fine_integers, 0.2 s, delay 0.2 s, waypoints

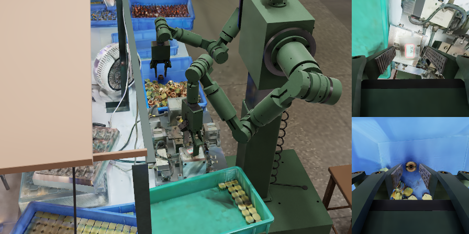R 392 -482 49, -1 -21 -98, -100 5 0, 40. L 360 226 155, 0 0 -100, 30 -95 0, 70. Camera 616 1510 1346, -12 -77 -62, -99 15 0
39221,-48172,4897,20515,-21612,2232,4015,35956,22594,15481,31033,4782,26,6979

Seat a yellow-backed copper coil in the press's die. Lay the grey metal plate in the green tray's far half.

39088,-48279,4004,20550,-21559,2219,1824,35788,22822,14881,31081,4787,-115,3979
